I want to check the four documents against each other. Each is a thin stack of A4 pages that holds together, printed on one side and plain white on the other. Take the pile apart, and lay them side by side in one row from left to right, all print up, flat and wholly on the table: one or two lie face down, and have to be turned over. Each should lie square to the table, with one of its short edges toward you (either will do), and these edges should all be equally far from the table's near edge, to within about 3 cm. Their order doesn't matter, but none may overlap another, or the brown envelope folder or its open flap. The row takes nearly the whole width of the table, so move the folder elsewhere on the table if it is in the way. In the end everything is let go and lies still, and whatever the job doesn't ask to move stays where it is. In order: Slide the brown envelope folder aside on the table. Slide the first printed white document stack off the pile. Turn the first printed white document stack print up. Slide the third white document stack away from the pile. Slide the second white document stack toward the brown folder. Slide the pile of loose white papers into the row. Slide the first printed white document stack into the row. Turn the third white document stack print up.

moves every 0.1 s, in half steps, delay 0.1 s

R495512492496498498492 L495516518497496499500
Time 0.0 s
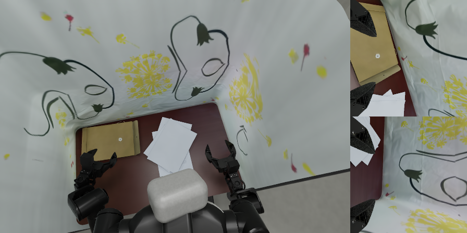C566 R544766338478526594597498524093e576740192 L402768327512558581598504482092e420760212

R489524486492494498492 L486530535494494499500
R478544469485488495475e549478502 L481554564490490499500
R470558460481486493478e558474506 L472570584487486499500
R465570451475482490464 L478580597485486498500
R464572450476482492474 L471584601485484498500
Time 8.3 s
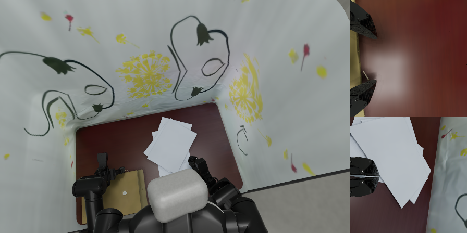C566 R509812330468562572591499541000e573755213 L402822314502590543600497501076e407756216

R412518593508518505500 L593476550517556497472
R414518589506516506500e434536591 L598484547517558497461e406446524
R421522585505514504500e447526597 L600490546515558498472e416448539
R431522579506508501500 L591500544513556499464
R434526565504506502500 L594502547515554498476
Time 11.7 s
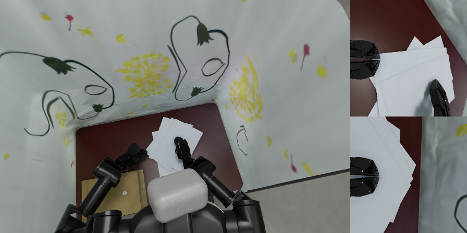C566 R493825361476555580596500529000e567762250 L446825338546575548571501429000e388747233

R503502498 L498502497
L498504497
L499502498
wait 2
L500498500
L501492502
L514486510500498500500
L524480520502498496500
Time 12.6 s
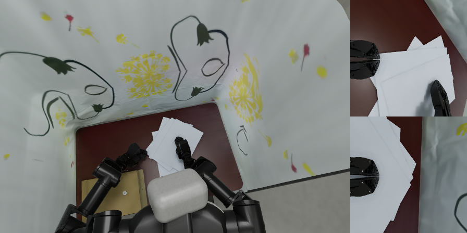C566 R494825360476555580596500529000e568762250 L445825337545576547571501430000e389747234

Re512496511 L541482536506496494500
Re513496513 L549486545507496493500
L554492544505496492500
L549496545506494494500
R498502501 L541500538506496494500
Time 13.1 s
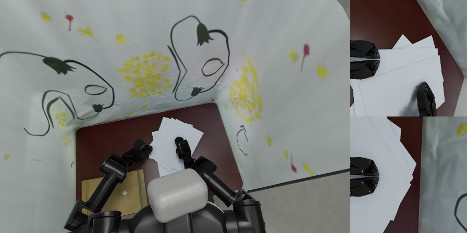C566 R494825360476555580596500529000e569762251 L456824346546572552574500433000e395752238

R500504500499498498500 L533506526504498495500
R499508498 L516510518
R501512497497498499500 L512510511
R501512497 L505510504
R501514494 L502512499
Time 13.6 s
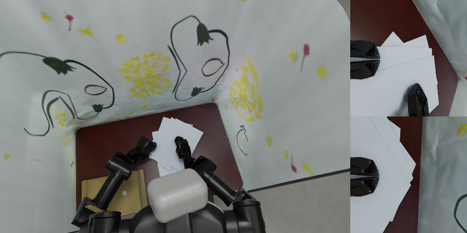C566 R494825361475555580595500530000e569762252 L460825351547569554575500434000e400754241

R501512494 L500512496
R502512492e507496512 L500510496
R502512492e507496512 L500510493
R502512492 L500510493
R502512492 L500510493
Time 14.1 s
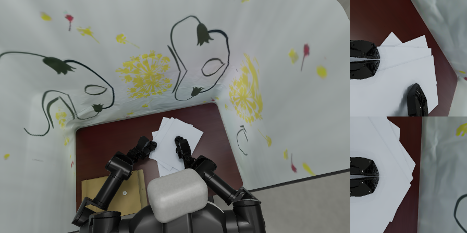C566 R493825361475555580595500530000e571761253 L460825351548569555575501434000e400755241

R502512492 L500510493
R502512492 L500510493
R502512492 L500510493
R517514494 L500510493
R532514494496496498500 L500510493
R564514497496494498500 L500510493
R589516499496492498500 L500510493
R603516499498490497500 L500510493
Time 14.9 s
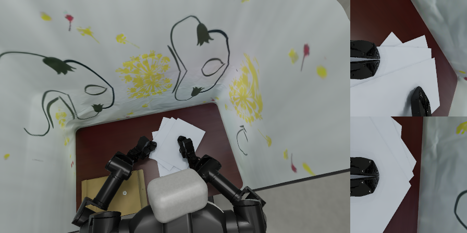C566 R505825362469554578593501536000e580758252 L460825351548569555575501434000e400755241

R605518498497490495500 L500510493
R605518498497492495500 L500510493
R604518496496492498500 L500510493
R594520495496502498500 L500510493
R587522495497514495500 L500510493
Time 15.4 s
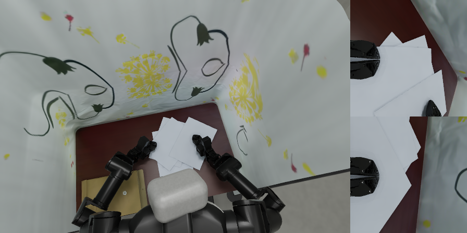C566 R524825364465554576591500542000e592752251 L460825351548569555575501434000e400755241

R500500500500500500500 L500500500500500500500
R500500500500500500500
R490502495
R505502497
hold
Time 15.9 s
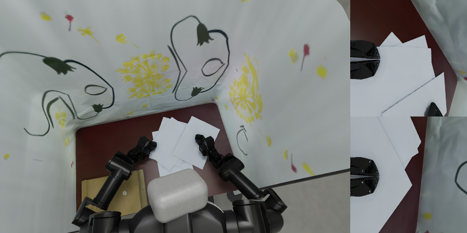C566 R525825364466554577591500541000e593752250 L460825351548569555575501434000e400755241

hold
R503498498500504500500
R505494497500508500500 L500504500
R507492493498524501500 L500506500
R510490494498540501500 L499506498
R505490490499552503500 L499506498
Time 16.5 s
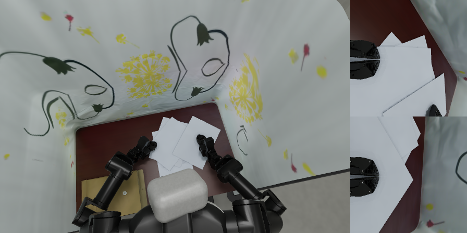C566 R529825363481555581597499524000e588754247 L460825352548568555575501434000e400755241

R510494489499560503500 L501506497
R508496486498560504500 L500506496
R511496488498558501500 L500506496
R510502494500546500500 L500506496
R505508497499534503500 L500506496
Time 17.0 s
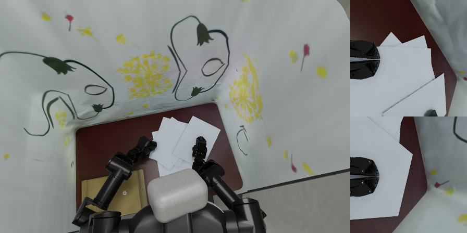C566 R532825360523556579596499473000e571762242 L460825352548568555575501434000e400755241

R506508501501518502500 L500506496
R502510503500508500500 L500506496
R501512502e510498520 L500506496
R500512500e518496522 L500506496
R504512488499496498500 L500506496
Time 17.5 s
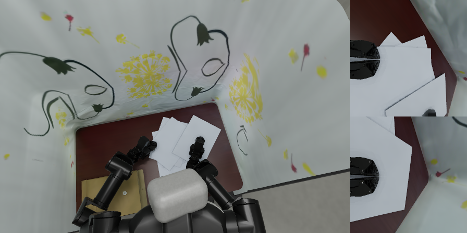C566 R533826361529555578593500464000e566763243 L460825352548568555575501434000e400755241

R507512477497494499500 L500506496
R514514458497490499500 L500506496
R515514445497488499500 L500506496
R521514432496486500500 L500506496
R521516425496484500500 L500506496
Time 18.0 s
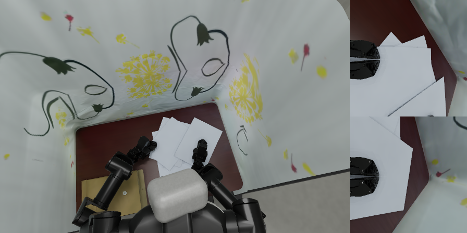C566 R537826353523555581596500473000e575760238 L460825352548568555575501434000e400755241

R526516417496482500500 L500506496
R526516413496482500500 L500506496
R527516412496482500500 L500506496
R527516412496482500500 L500506496
R529516411494482499500 L497506492497498499500
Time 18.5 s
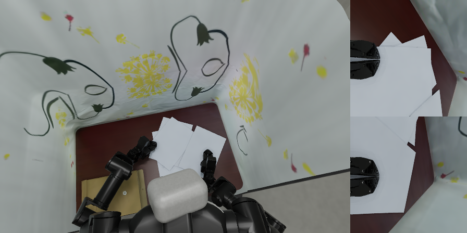C566 R544826334508554584599501490000e593749226 L460825352548568555575501434000e400755241

R529516411494482499500 L495508489
R529516411496480498500 L490510480498496501500
R530516413496480498500 L486512474498494501500
R532514412494482499500 L479512463498492501500
R532516409494482499500 L475512457497490499500
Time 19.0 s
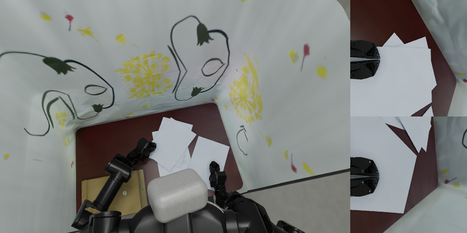C566 R550826317495554584600500505000e605738219 L458825349546568558578501437000e400755236

R532516409494482499500 L473512453497488499500
R533516410493482497500 L473512453497486502500
R533516413493482497500e523454481 L476512454497488502500
R533514418496484498500e518460479 L476510454497490499500
R530514431496488498500 L479510463497492499500
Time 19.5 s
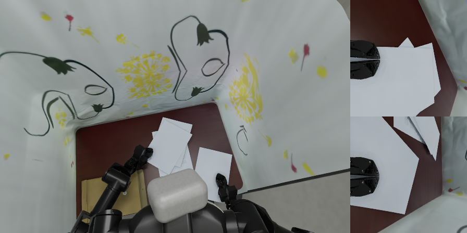C566 R557827297481554582598501522000e612726216 L452826339539567563585501447000e398754226

R524514447493490497500 L485510472497494499500
R515514467493496497500 L491510482
R511514479 L495510489
R508514486 L496510490
R508514486 L496510490
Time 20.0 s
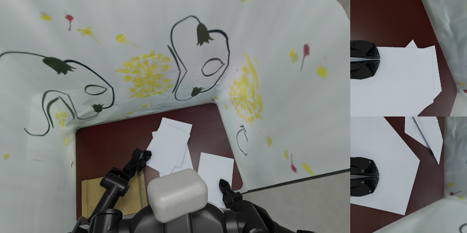C566 R559827293479555581597500525000e614722215 L451826337539567564586500448000e398753222

R508512486 L496510490
R508512486 L496510490
R507514489 L497510492
R507514489 L497510492
R507512489 L496510490
R507504489 L497502492
R506496487 L497494492
R500478481497508507514 L503480501
R493464478497512514506 L510464512498502501500
R481458458496528531509 L531452546501510502500
R473458439494542546505 L552442579504516500500
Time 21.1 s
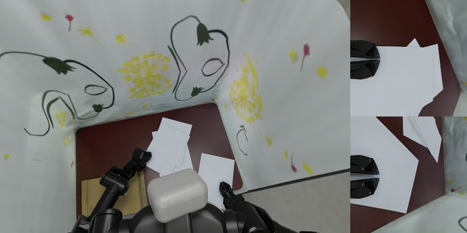C566 R559820288482554582598510515006e613720211 L453823338539571559584499446000e399753228

R462466413490550556514 L570450600504520500500
R461466409490554559511 L577462608503522501500
R460468407489556561517 L582472612501522502500
R461468409490556563513 L583480613501522502500
R464476412490554563518 L583488609501522502500
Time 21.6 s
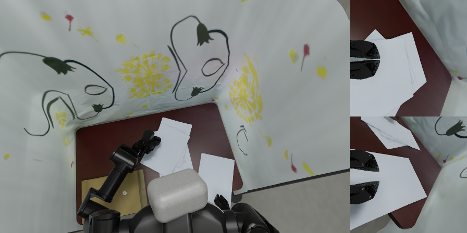C566 R550811267492553584575559470026e602720194 L471817362548571551573500431000e407754255

R466486415492554562513e446488444 L578492605501520502500
R474512429497552563516e449498456 L567502592500516500500e572472596
R486536440502550563511 L560508580502512499500
R495554463506544555513 L545510557502506499500
R503560475508542550509 L532506539500504500500
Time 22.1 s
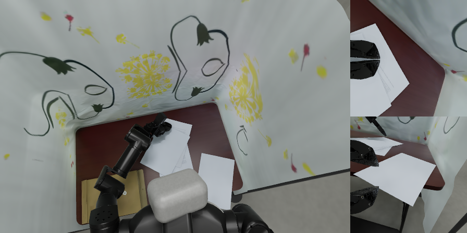C566 R543816250498552585515584448046e591720184 L487820382554572544564500423000e421748277

R510552494504524526506 L517498523
R511538510503510508500 L509492514
R505520511 L504490507
R503508505 L506490506e492494505
L506490506e492494505
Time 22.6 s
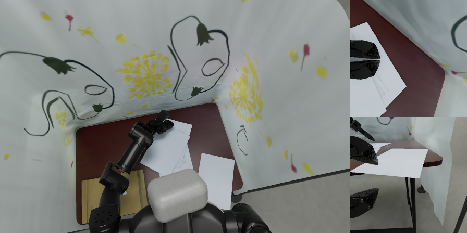C566 R544824249502551586499586449052e586723183 L489821384554573543563499422000e425746281

L501490509
L500494504
L502494503
L501496502
hold
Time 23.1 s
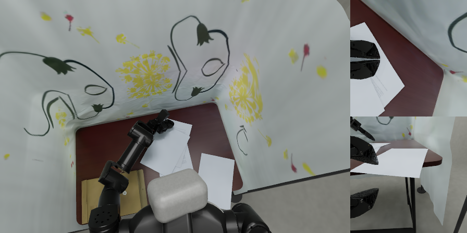C566 R545824249502551586498586449052e586723183 L488820385554572543563499422000e425745282

hold
hold
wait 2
R501502509 L501506502
R503502517 L500514500
R505504535500500500493 L499526498
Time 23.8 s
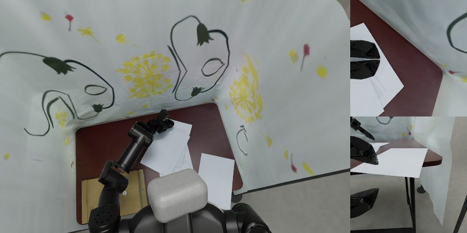C566 R545825250502551586498586449052e586724184 L488820385554572544563500422000e425745282

R508508547502500499493 L499534498
R507506552503500501483 L500534496
R506504548502500499486 L501528497
R503502536502500499475 L501518497
R502500529503500501481 L501512497e498492508
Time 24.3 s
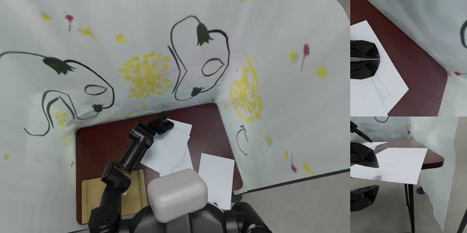C566 R546827261502551586499586449028e588727187 L489826385555571544563500422000e427745283

R501500516501500502476 L495512496e492492505
R499500510500500500484 L488512496
R498500504500500500483 L478512495499496503500
R499500503500500500489 L472514494499492503500
R499484503506498501490 L470514490498492501500
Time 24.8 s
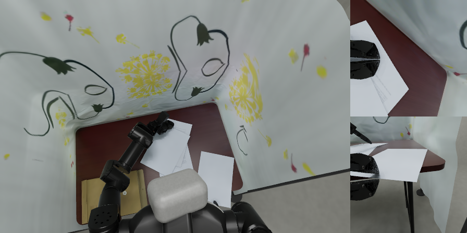C566 R547827263502550586499587450011e589727187 L487826386554571546564501423000e426745283

R499466506513496501490 L469512489497492502500
R499440510522492498491 L468512490497490502500
R499420513528488496494 L470512490497492502500
R498404527531486493500 L478510491e481498496
R497394540530486488500e514470491 L483510492e483496499
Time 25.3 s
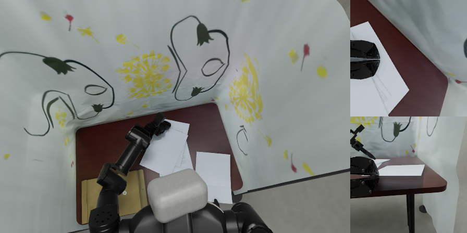C566 R546810267496531595505595469002e591724187 L482826385551571548569500427000e422746280

R498390553530486481500e512474493 L487510494
R502396556528488473500 L491510494
R504420559522488456499 L493510493
R504444559516490443499 L494510494
R507466560513490430499 L496508493
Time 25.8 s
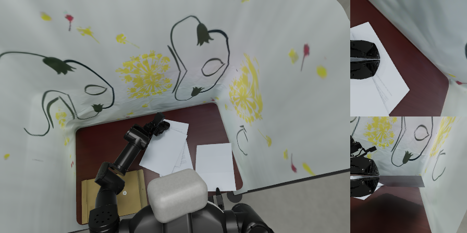C566 R546787282490513599539592492002e593722187 L481826385551571548568501427000e421745281

R510482557510492423499 L496508493
R517486560510494418499e470510483 L497508495
R519488561509496416499e466502476 L497508495
R529488557511498415499 L497508495
R527486558509496416499 L497508495
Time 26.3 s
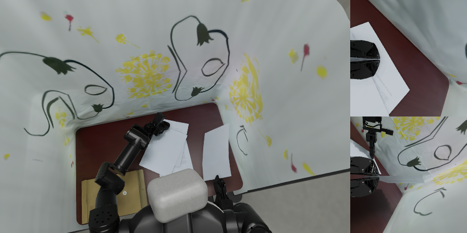C566 R548784298492512599594534504002e589725186 L481826385551571548569501427000e420745281

R522486562509496416499 L497508495e490494504
R519484561509496416499 L497508495e490494504
R513490558506494419499 L495508496
R506490558506494419499 L495508496
R501492558504494417499e482518502 L495508496
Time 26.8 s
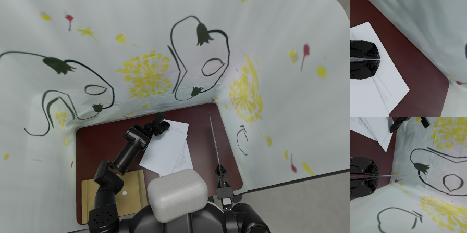C566 R550784311494513599594466510002e587727186 L481826385551571548569500427000e420745281

R498494558503494418499e480526506 L495508496
R498494558502492421499 L495508496
R496496557502492421499 L497508495
R493500556502492423499 L497508495
R489506554499492427499 L497508495
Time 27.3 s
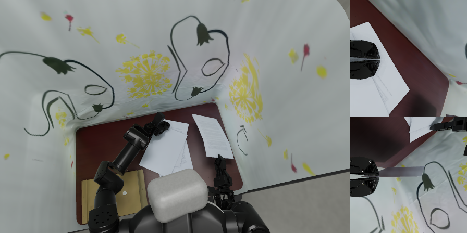C566 R551786324498516599543411515002e584734191 L481826385551571548569500427000e420745281

R489528547493492443499 L497508495
R492552540487492456499 L497508495
R497570533481492467499 L497508495
R498576530480494475499 L497508495
R499562522485496484499 L497508495
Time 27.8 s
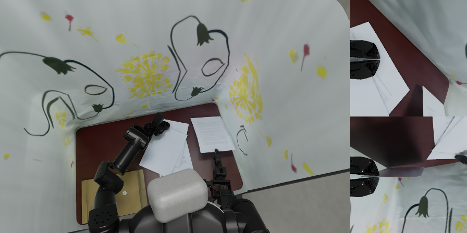C566 R549800333500530595505405530002e583744200 L481826385551571548569500427000e420744281

R499542517491496489499 L497508495e492494503
R501522509494498494499 L497508495e492494503
R500506504 L495508496
L495508496
L495508496
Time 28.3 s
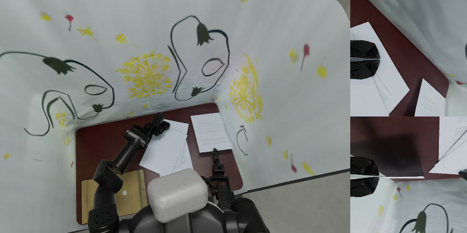C566 R549805336500535594500406535002e582748205 L481826385551571548569500427000e419744282

L495508496
L497508495
L497508495
L495508496
L495508496
R501514502494500499508 L497508495
R501526502490500499500 L497508495
R500544504481500500500 L495508496
R499558506474500500500 L495508496
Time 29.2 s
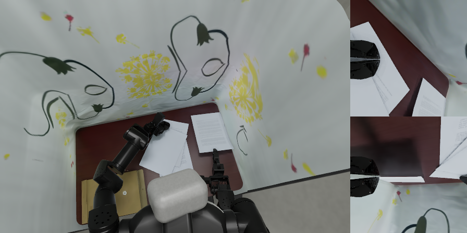C566 R549813336500545589499411545002e582749207 L481826385551571548569500427000e419744282

R499556506477500500500 L497508495
R499552506478500502500 L497508495
R499544503479500501500 L495508496
R497538499484500501508 L495508496
R499534494487500501500 L497508495
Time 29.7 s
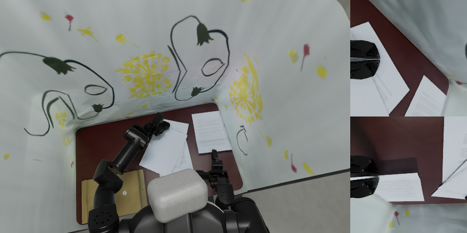C566 R550822338500557582499418557006e582752212 L481826385551571548569500427000e419744282

R496530490488500500508 L497508495
R497520492491500501500 L495508496
R497514492496500500508 L495508496
R497510492 L497508495
R499510491 L497508495
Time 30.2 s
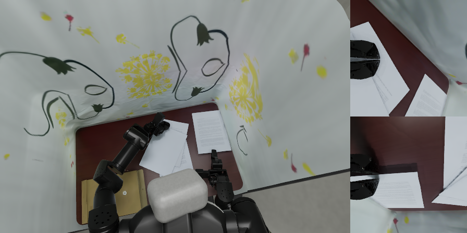C566 R549824338500560580499420560010e581753214 L481826385551571548569500427000e419744282

R497508492 L495508496
R497508492 L495508496
R499508494 L497508495
R499506494 L497508495
R500504496 L495508496
L495508496
R499502498498500501508 L497508495
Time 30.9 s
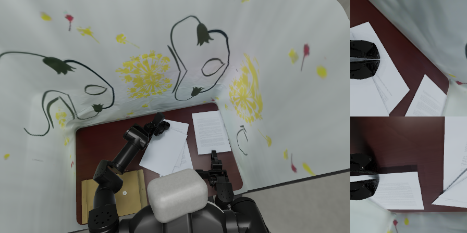C566 R549825337500561579500421561011e581753214 L481826385551571548569500427000e419744282

L497508495
L495508496
L495508496
L497508495
R500498507500498500500 L497508495
R499498513500496500500 L495508496
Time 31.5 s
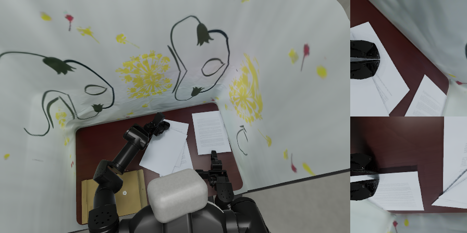C566 R549826336500562578500422562011e582753215 L481826385551571548569500427000e419744282

R497498525502494499500 L495508496
R496496535502492499500 L497508495
R497496540502492499500 L497508495
R497494540502492499500 L497508495
R499494532502494499500 L495508496
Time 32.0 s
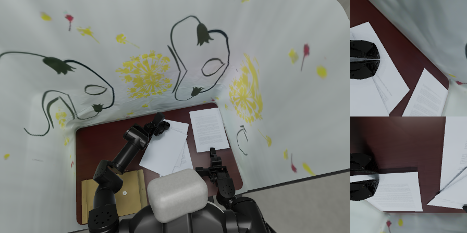C566 R547826343494562578495422562012e583754219 L481826385551571548569500427000e419744282

R502496525502496499500 L495508496
R502494518497498499500 L497508495
R503494512494498499500 L497508495
R503492508490500499514 L495508496
R503490505487500499513 L495508496
